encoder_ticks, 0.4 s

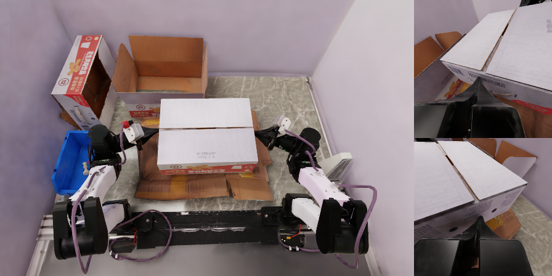R joints -4 57 16 37 -61 -12, 268 -181 188, 54 84 -3, 83 -53 19, 0. L joints 5 61 21 39 70 17, 274 177 210, 44 -90 1, -86 -42 -30, 0. Camera -191 45 943, 50 -6 -86, -5 -100 4
2007,2696,2228,2474,1353,1914,0,2102,2748,2291,2494,2840,2247,0

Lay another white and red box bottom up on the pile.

2018,2838,2144,2741,1328,1823,0,2096,2845,2209,2670,2863,2340,0
